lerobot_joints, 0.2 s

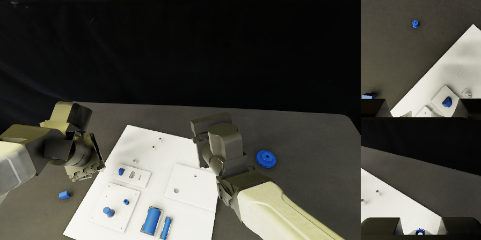R joints 23 112 69 10 0 0, 481 -50 71, 78 33 -53, 38 -92 0, 13. L joints -3 102 78 -45 -14 -34, 377 247 82, 35 23 -91, 55 -83 1, 31. Camera 198 -25 569, 62 9 -78, 10 -99 -3
{"right_j1.pos": 22.6, "right_j2.pos": 111.5, "right_j3.pos": 69.1, "right_j4.pos": 10.2, "right_j5.pos": -0.1, "right_j6.pos": 0.2, "right_grip.pos": 17, "left_j1.pos": -3.0, "left_j2.pos": 102.4, "left_j3.pos": 78.2, "left_j4.pos": -45.4, "left_j5.pos": -14.1, "left_j6.pos": -34.3, "left_grip.pos": 42}

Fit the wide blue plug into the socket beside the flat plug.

{"right_j1.pos": 26.6, "right_j2.pos": 117.6, "right_j3.pos": 77.1, "right_j4.pos": 10.7, "right_j5.pos": 0.0, "right_j6.pos": 0.0, "right_grip.pos": 0, "left_j1.pos": -1.4, "left_j2.pos": 102.0, "left_j3.pos": 78.9, "left_j4.pos": -50.4, "left_j5.pos": -19.6, "left_j6.pos": -49.3, "left_grip.pos": 43}
